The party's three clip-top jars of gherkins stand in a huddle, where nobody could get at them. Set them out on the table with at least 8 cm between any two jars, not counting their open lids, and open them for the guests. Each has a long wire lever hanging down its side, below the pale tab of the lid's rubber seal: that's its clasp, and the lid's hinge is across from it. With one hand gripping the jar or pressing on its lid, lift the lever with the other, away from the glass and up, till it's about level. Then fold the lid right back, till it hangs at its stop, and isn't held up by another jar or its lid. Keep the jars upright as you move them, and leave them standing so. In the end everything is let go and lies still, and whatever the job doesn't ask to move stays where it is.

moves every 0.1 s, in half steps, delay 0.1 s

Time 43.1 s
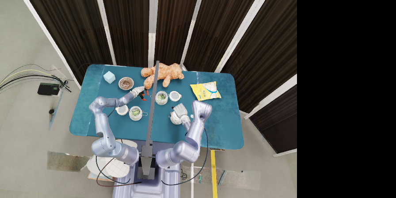C563 R566813380500600499439501579098e581719349 L502821420567566467532514594046e434729361

R500514500500502500495
R498506502500500500467
R500502502500500500468
R500500500500500500482
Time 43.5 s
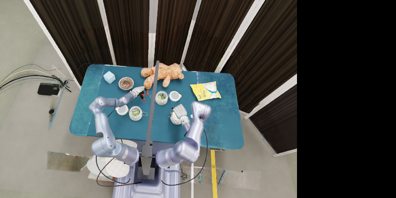C563 R566816380500600499439501579089e581722349 L502821420567566467532514594046e434729361

R500500500500500500482
R500500500500500500482
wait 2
R506488499
R510474501
R535470509502496500490
R554472515504490500490
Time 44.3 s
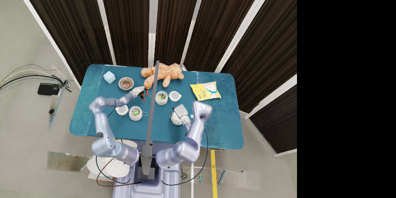C563 R568814380500600498439502579089e582719348 L502821420567566467532514594046e434729361

R571484508504488498490
R569492504502484498490
R551508504502486498490
R535518505502488498490
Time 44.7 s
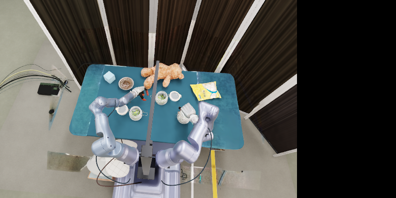C563 R581812381500600499432501573089e588715344 L502821420567566467532514594046e434728360

R512522501502494502490 L488490479502502502500
R502520502 L476480460504502504500
R496506504502500502522 L487474449505502506500
R496502500500500500522 L505472447505502508500
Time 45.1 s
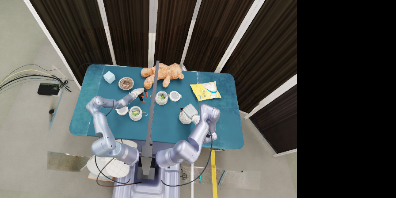C563 R584816381501600500430500571090e590719343 L500818414566567467534513593046e431725360

R498502498498500500509 L516476452505504506500
R498496500503508494500 L529484461504506504500
R498492500507516487500 L543488462504506502500
R492492501507518489500 L551490459502506502500
